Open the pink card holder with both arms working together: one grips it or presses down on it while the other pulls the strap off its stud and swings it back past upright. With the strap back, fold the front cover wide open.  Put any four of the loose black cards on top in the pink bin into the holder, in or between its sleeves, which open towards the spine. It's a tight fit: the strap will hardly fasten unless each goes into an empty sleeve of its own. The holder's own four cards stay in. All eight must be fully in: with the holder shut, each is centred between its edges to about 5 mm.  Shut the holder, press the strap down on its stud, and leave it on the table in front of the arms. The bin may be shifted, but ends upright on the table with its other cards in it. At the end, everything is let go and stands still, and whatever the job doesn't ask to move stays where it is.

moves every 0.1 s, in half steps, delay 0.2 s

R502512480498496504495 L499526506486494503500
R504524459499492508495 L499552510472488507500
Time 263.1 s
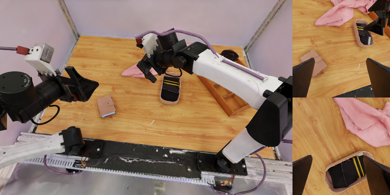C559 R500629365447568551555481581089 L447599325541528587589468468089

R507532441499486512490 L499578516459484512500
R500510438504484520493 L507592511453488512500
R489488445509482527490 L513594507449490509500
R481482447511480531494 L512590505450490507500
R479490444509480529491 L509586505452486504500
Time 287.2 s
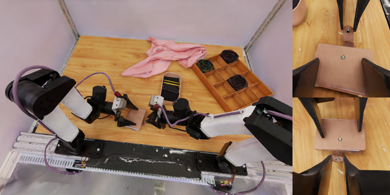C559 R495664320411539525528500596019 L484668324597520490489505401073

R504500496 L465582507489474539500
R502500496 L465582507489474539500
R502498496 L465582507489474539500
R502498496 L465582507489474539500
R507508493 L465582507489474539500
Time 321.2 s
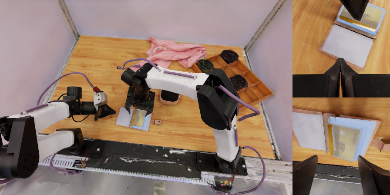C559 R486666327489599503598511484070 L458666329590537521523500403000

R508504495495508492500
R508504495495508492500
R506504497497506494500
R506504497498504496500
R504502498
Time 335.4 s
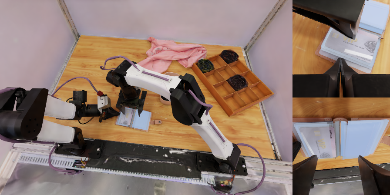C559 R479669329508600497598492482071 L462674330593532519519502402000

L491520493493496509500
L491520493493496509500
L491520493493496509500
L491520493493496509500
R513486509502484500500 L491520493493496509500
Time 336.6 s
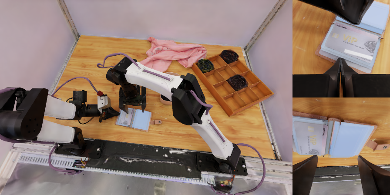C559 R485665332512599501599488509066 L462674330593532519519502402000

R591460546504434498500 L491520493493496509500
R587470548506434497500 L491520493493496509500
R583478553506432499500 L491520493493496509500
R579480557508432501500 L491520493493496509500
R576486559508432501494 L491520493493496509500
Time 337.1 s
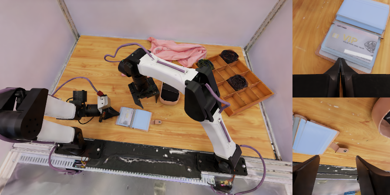C559 R502660338516599504590484541063 L462674330593532519519502402000

R574488560508432503494 L491520493493496509500
R570494558510432503493 L491520493493496509500
R563498555510434503500 L491520493493496509500
R542496546510448503500 L491520493493496509500
R532498543511452505500 L491520493493496509500
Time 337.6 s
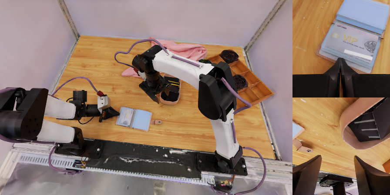C559 R517660345516598508570483569055 L462674330593532519519502402000

R526500540509456505500 L491520493493496509500
R529504534508458503500 L491520493493496509500
R523498530509466505500 L491520493493496509500
R517500529509470505500 L491520493493496509500
R512500525509472505500 L491520493493496509500
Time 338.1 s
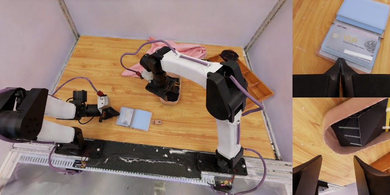C559 R523661350514598512553482583055 L462674330593532519519502402000

R512502523509474505500 L491520493493496509500
R516504523509474505500 L491520493493496509500
R516502523509474505500 L491520493493496509500
R512500523509476505500 L491520493493496509500
R506496522509482507500 L491520493493496509500
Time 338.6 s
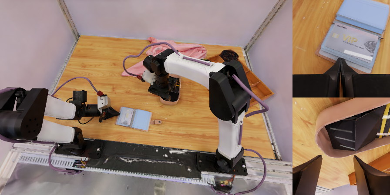C559 R525664351513598514541482589055 L462674330593532519519502402000

R502494518509488507500 L491520493493496509500
R501492514507492507500 L491520493493496509500
R503490512507494507500 L491520493493496509500
R503490512507496505500 L491520493493496509500
R501492510507496505500 L491520493493496509500
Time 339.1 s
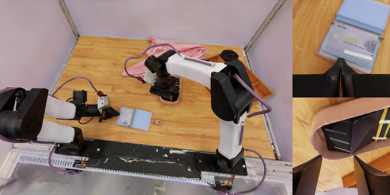C559 R526664353512598516536481592055 L462674330593532519519502402000

R499496508505498506500 L491520493493496509500
R498502502 L491520493493496509500
R498504498 L491520493493496509500
R498504498 L491520493493496509500
R498502498 L491520493493496509500
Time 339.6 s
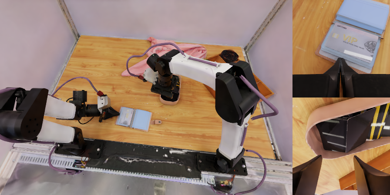C559 R527663354509598519535479591055 L462674330593532519519502402000

R498502496 L491520493493496509500
L491520493493496509500
L491520493493496509500
L491520493493496509500
L491520493493496509500
R496506526498502498466 L491520493493496509500
R493510557498502498466 L491520493493496509500
R493512561498502498475 L491520493493496509500
R505526560498500498478 L491520493493496509500
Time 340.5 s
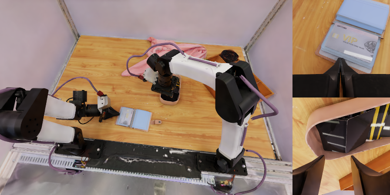C559 R526662357508598520535479591022 L462674330593532519519502402000

R518536545494498497479 L491520493493496509500
R513536533496496496488 L491520493493496509500
R505536530 L491520493493496509500
R498530518 L491520493493496509500
R493526515 L491520493493496509500
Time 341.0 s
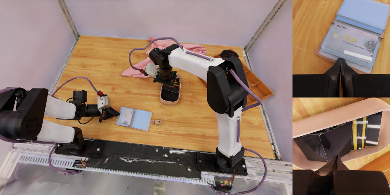C559 R529667365509598518537480590000 L462674330593532519519502402000

R498526518 L491520493493496509500
R500528522 L491520493493496509500
R502530522 L491520493493496509500
R502526524 L491520493493496509500
R503520534 L491520493493496509500
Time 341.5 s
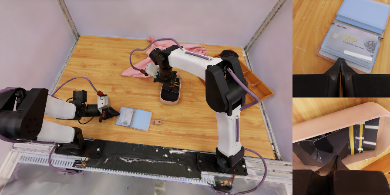C559 R528669366509598518536479591000 L462674330593532519519502402000

R504516542 L491520493493496509500
R501516536 L491520493493496509500
R500516526 L491520493493496509500
R493490507500498500520 L491520493493496509500
R485466493500498500520 L491520493493496509500
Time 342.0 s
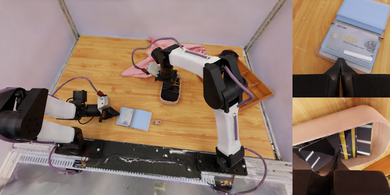C559 R530671370509598518537479591000 L462674330593532519519502402000

R484460473500498500540 L491520493493496509500
R488460457498498500540 L491520493493496509500
R487462447500500500534 L491520493493496509500
R491468443498500500515 L491520493493496509500
R495480448 L491520493493496509500
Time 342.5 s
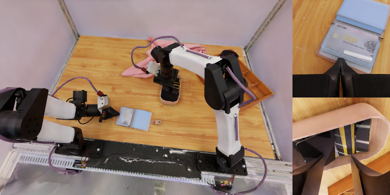C559 R529666368508598520535478591058 L462674330593532519519502402000

R498488458 L491520493493496509500
R499490464 L491520493493496509500
R499490468 L491520493493496509500
R498490474 L491520493493496509500
R498494480500504498515 L491520493493496509500
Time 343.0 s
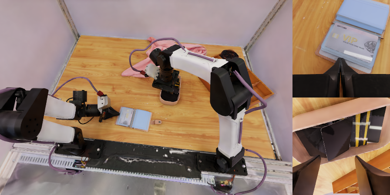C559 R528664362509598519534479592060 L462674330593532519519502402000

R499500484500504498515 L491520493493496509500
R499506484500504498525 L491520493493496509500
R499506486500504500515 L491520493493496509500
R495502492502504500510 L491520493493496509500
R494496497 L491520493493496509500
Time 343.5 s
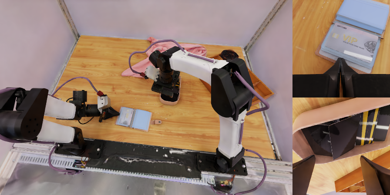C559 R529665359510598517535481592088 L462674330593532519519502402000

R492494499 L491520493493496509500
R492494499 L491520493493496509500
R492494499 L491520493493496509500
R494494499 L491520493493496509500
R498494500 L491520493493496509500
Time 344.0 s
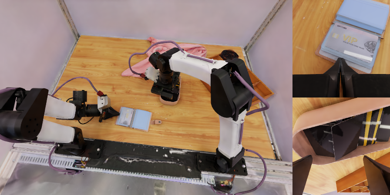C559 R528665358510598517535481591088 L462674330593532519519502402000

R502496502 L491520493493496509500
L491520493493496509500
L491520493493496509500
R504502502 L491520493493496509500
L491520493493496509500
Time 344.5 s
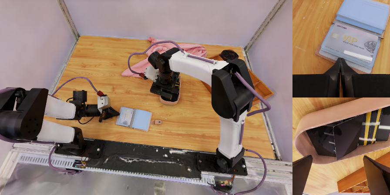C559 R527665358509598518536480591088 L462674330593532519519502402000

R500500524504500498500 L491520493493496509500
R498500544506500497500 L491520493493496509500
R495502559510500497500 L491520493493496509500
R492506567512498495500 L491520493493496509500
R503516556505498493500 L491520493493496509500
R510518547501496494500 L491520493493496509500
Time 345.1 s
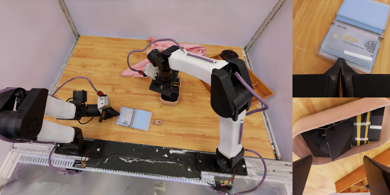C559 R526663363509597524537475589088 L462674330593532519519502402000

R512512545500496496500 L491520493493496509500
R514508547500494496500 L491520493493496509500
R512510549500494496500 L491520493493496509500
R514514547497494494500 L491520493493496509500
R516524541495494494500 L491520493493496509500
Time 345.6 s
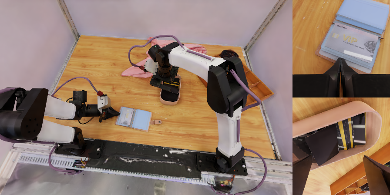C559 R528662371510596526538472588088 L462674330593532519519502402000

R515530535493494495500 L491520493493496509500
R514532525493494495500 L491520493493496509500
R510532519493494495500 L491520493493496509500
R503514510494494497500 L491520493493496509500
R500498502492494499500 L491520493493496509500
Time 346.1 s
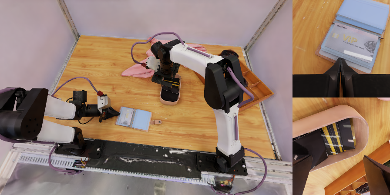C559 R530665375511596526537472588088 L462674330593532519519502402000

R496490474490494501500 L491520493493496509500
R493492450488494501500 L491520493493496509500
R492494432486496501500 L491520493493496509500
R493492442488496503500 L491520493493496509500
R486492451490498505500 L491520493493496509500
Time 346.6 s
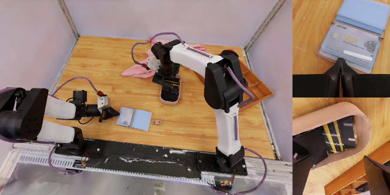C559 R531665372512597523536474589088 L462674330593532519519502402000

R486498455492498505500 L491520493493496509500
R490506453490500503500 L491520493493496509500
R488506457492500505500 L491520493493496509500
R485502467495500507500 L491520493493496509500
R488502473497500506500 L491520493493496509500
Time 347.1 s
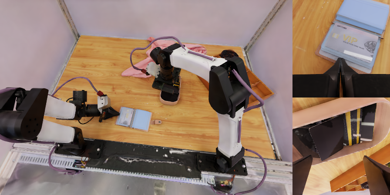C559 R530664364512597520535477591088 L462674330593532519519502402000

R486500477497500506500 L491520493493496509500
R484502477497500506500 L491520493493496509500
R484502481497500506500 L491520493493496509500
R487504485497500506500 L491520493493496509500
R489504491 L491520493493496509500
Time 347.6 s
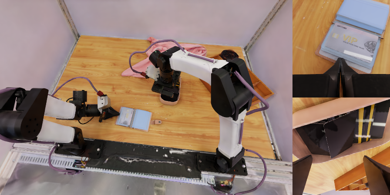C559 R529664360512597519536478591088 L462674330593532519519502402000

R489504493 L491520493493496509500
R489502495 L491520493493496509500
R489500495 L491520493493496509500
R488500495 L491520493493496509500
R489500495 L491520493493496509500
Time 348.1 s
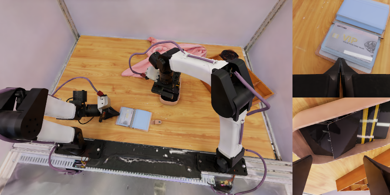C559 R529665359512597519536478591088 L462674330593532519519502402000

R489500495 L491520493493496509500
R492498497 L491520493493496509500
R496498498 L491520493493496509500
L491520493493496509500
L491520493493496509500
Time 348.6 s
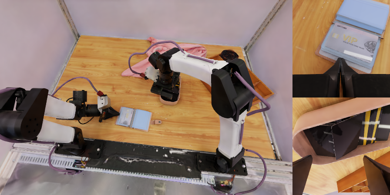C559 R528665358509598518536480591088 L462674330593532519519502402000

L491520493493496509500
R497506514490500503492 L491520493493496509500
R494514527479500508492 L491520493493496509500
R491520539469498511486 L491520493493496509500
R496536541459498510491 L491520493493496509500
R512544525458496504494 L491520493493496509500
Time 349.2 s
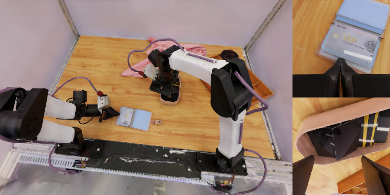C559 R524663362503599516538484591079 L462674330593532519519502402000

R519538510460494502500 L491520493493496509500
R522526498470492499500 L491520493493496509500
R520516500478492498500 L491520493493496509500
R520512504484492497500 L491520493493496509500
R519512508486492497500 L491520493493496509500
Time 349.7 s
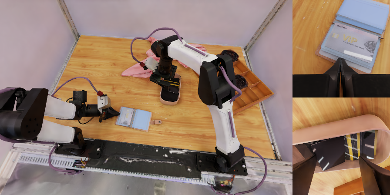C559 R525666369499600503540498592073 L462674330593532519519502402000

R521518514486494497500 L491520493493496509500
R523522514488494495500 L491520493493496509500
R523526512488494495500 L491520493493496509500
R520526504488494495500 L491520493493496509500
R518528504488494495500 L491520493493496509500
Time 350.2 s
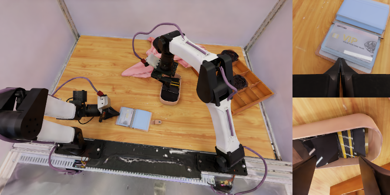C559 R526665373498600502539499592073 L462674330593532519519502402000

R517530507488496495500 L491520493493496509500
R519532508488496495500 L491520493493496509500
R519534508488496495500 L491520493493496509500
R518532500488496495500 L491520493493496509500
R516526499490496497500 L491520493493496509500
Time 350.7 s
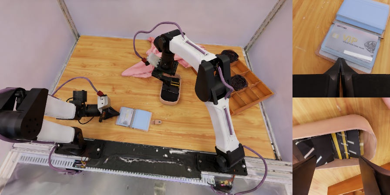C559 R527666375498600501539500592073 L462674330593532519519502402000

R514524495490494497500 L491520493493496509500
R514524495490494497500 L491520493493496509500
R514524495490496497500 L491520493493496509500
R514524495490496497500 L491520493493496509500
R512522495490496497500 L491520493493496509500
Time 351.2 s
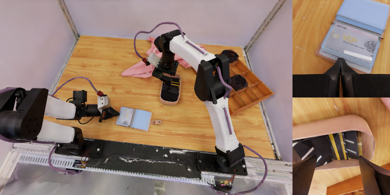C559 R528667376498600501538500593073 L462674330593532519519502402000

R510518495492498497500 L491520493493496509500
R504506498 L491520493493496509500
L491520493493496509500
R498496500 L491520493493496509500
L491520493493496509500
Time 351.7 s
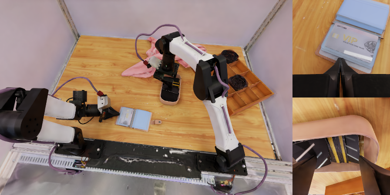C559 R529670375500600496537504593073 L462674330593532519519502402000

L491520493493496509500
L491520493493496509500
R498482502504500500507 L491520493493496509500
R500466504508500497507 L491520493493496509500
R493458487512500497514 L491520493493496509500
R491456473516500495510 L491520493493496509500
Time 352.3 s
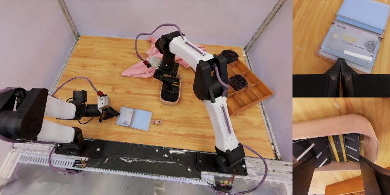C559 R529669375500600496537504593079 L462674330593532519519502402000

R493458472516502495507 L491520493493496509500
R484458475520502496500 L491520493493496509500
R481468486522504498500 L491520493493496509500
R488482483520506496500 L491520493493496509500
R491484491518506498500 L491520493493496509500
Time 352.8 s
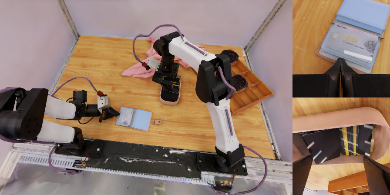C559 R528666369503600497535502594088 L462674330593532519519502402000

R494486503518506500500 L491520493493496509500
R495488512518506500500 L491520493493496509500
R499490512516506501500 L491520493493496509500
R499494512514506501500 L491520493493496509500
R501496510514504501500 L491520493493496509500
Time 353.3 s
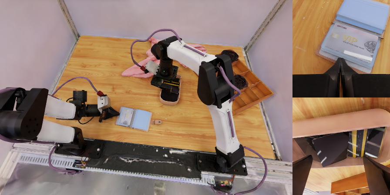C559 R527668367504600499535499594088 L462674330593532519519502402000

R501492510514504501500 L491520493493496509500
R501490508512504501500 L491520493493496509500
R501484510512504501500 L491520493493496509500
R499480510512504501500 L491520493493496509500
R501480508512504499500 L491520493493496509500
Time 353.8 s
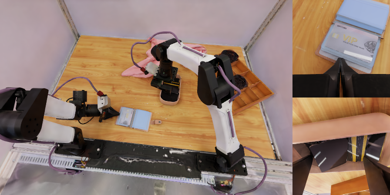C559 R527670367504600500535499594088 L462674330593532519519502402000

R501480508512504499500 L491520493493496509500
R501480508512504499500 L491520493493496509500
R501482506512504501500 L491520493493496509500
R499484506508504501500 L491520493493496509500
R496490504506502501500 L491520493493496509500
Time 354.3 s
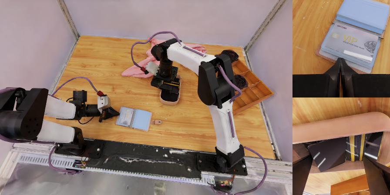C559 R528669367504600503536496593088 L462674330593532519519502402000

R496498502 L491520493493496509500
R496504500 L491520493493496509500
R498504500 L491520493493496509500
L491520493493496509500
R502502498 L491520493493496509500
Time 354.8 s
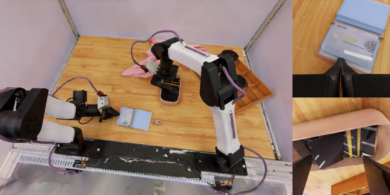C559 R527667368503600506537493593088 L462674330593532519519502402000

L491520493493496509500
L491520493493496509500
L491520493493496509500
L491520493493496509500
L491520493493496509500
L491520493493496509500
L491520493493496509500
L491520493493496509500
L491520493493496509500
L491520493493496509500
L491520493493496509500
L491520493493496509500
L491520493493496509500
R502502500498500498472 L491520493493496509500
R502502500500500498472 L491520493493496509500
R502502502500500500480 L491520493493496509500
L491520493493496509500
L491520493493496509500
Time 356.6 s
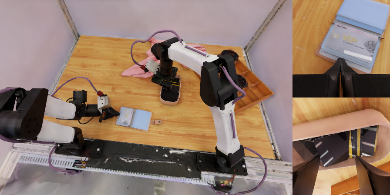C559 R527667368503600506537493593060 L462674330593532519519502402000

L491520493493496509500
L491520493493496509500
R500502500500500500480 L491520493493496509500
R500502500500500500480 L491520493493496509500
R500502498500500498485 L491520493493496509500
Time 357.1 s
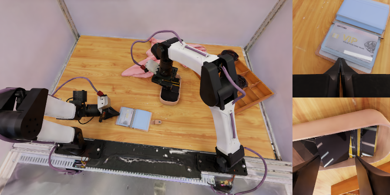C559 R527667368503600506537493593056 L462674330593532519519502402000

L491520493493496509500
L491520493493496509500
L491520493493496509500
L491520493493496509500
R500502500498500500491 L491520493493496509500
R500502500498500500490 L491520493493496509500
R500502500500500500493 L491520493493496509500
L491520493493496509500
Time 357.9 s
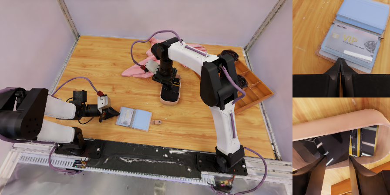C559 R527667368504600506537493593033 L462674330593532519519502402000

L491520493493496509500
L491520493493496509500
L491520493493496509500
R500502500500500500491 L491520493493496509500
R500502500498500500491 L491520493493496509500
R500502500498500500493 L491520493493496509500
L491520493493496509500
L491520493493496509500
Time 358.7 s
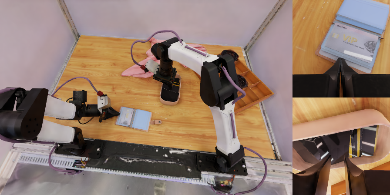C559 R527667368504600506537493593023 L462674330593532519519502402000

L491520493493496509500
R498496502 L491520493493496509500
R498496502 L491520493493496509500
R498496502 L491520493493496509500
R498496502 L491520493493496509500
L491520493493496509500
L491520493493496509500
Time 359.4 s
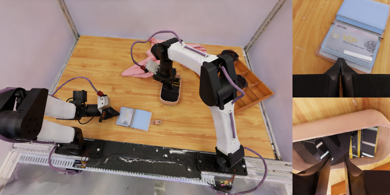C559 R527668368504600506537493593023 L462674330593532519519502402000

L491520493493496509500
L491520493493496509500
L491520493493496509500
R500494500500500500507 L491520493493496509500
R500488500500500500507 L491520493493496509500
R508488497500500500536 L491520493493496509500
R516490495500500500531 L491520493493496509500
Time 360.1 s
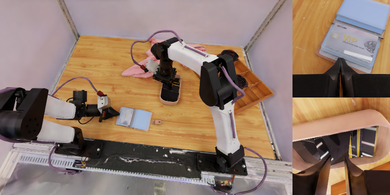C559 R527667368504600506537493593029 L462674330593532519519502402000

R515494493500500500522 L491520493493496509500
R517496488500500500522 L491520493493496509500
R521496488500500500520 L491520493493496509500
R523494488502498500515 L491520493493496509500
R519486492 L491520493493496509500
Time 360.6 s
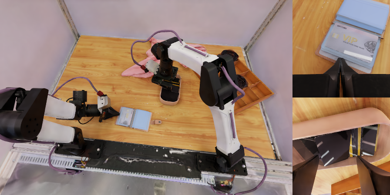C559 R528668367505600504537495593079 L462674330593532519519502402000

R514482499506498503500 L491520493493496509500
R507482505511498505500 L491520493493496509500
R503484508511498505500 L491520493493496509500
R503486506509498505500 L491520493493496509500
R503484506509498505500 L491520493493496509500
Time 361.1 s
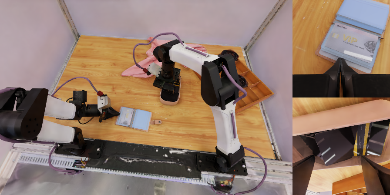C559 R531670365506600502537496593080 L462674330593532519519502402000

R503484506509498505500 L491520493493496509500
R503484506509498505500 L491520493493496509500
R503484506509498505500 L491520493493496509500
R503482506508498503500 L491520493493496509500
R503484506508498503500 L491520493493496509500
